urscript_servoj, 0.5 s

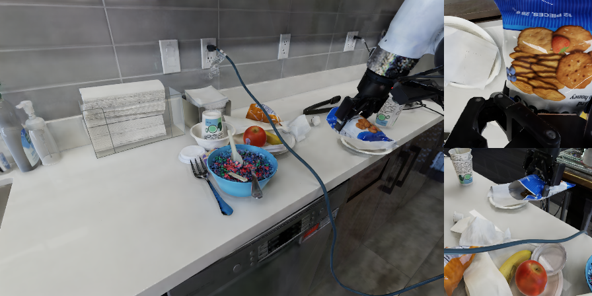R joints 19 9 -15 -152 -20 177 32, 482 50 105, 27 -4 -96, 15 99 0, 81. Camera 194 667 367, 73 -46 -50, -54 -84 0
servoj([0.3310, 0.1499, -0.2611, -2.6607, -0.3477, 3.0854, 0.5603])
rq_move(21)

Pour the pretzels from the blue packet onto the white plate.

servoj([0.5354, 0.1193, -0.4419, -2.6202, -0.5085, 2.9176, 1.1481])
rq_move(77)
